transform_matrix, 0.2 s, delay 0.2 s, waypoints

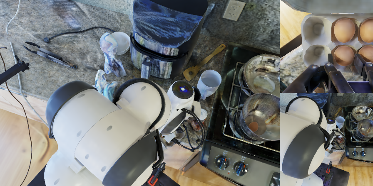R 362 -50 20, 0 -1 -100, 28 96 0, 42. Camera 9 -141 1040, 35 25 -90, 59 -81 0
matrix: -0.960 0.279 0.003 0.362 0.279 0.960 -0.005 -0.050 -0.004 -0.004 -1.000 0.020; gripper: 0.042

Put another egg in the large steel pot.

matrix: -0.958 0.285 0.002 0.362 0.285 0.958 -0.005 -0.047 -0.004 -0.004 -1.000 0.020; gripper: 0.034
